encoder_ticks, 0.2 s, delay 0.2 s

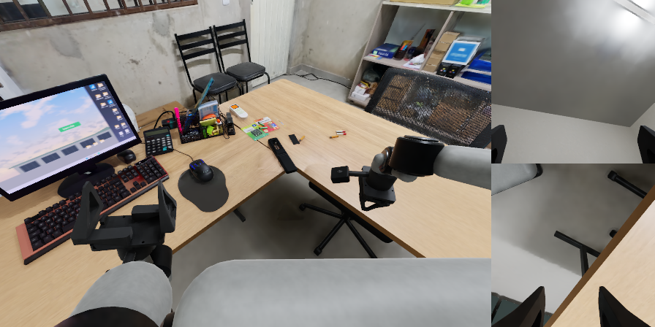R joints -28 79 -47 -141 -7 68 -60, 373 -264 121, -1 -5 -100, 94 -34 1, 36. L joints 52 19 22 -141 9 -79 -3, 239 241 372, 26 -18 95, 19 -95 -23, 89. Torso joints 607. Base. Camera 64 61 602, 70 2 -72, 0 -100 -2
1729,2945,1516,441,1964,2819,1368,36,2638,2261,2302,448,2148,1144,2009,89,607,0,0,2048

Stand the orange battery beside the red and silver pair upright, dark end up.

1729,2946,1516,441,1964,2819,1368,36,2638,2261,2302,448,2148,1144,2009,89,607,20,4,2047
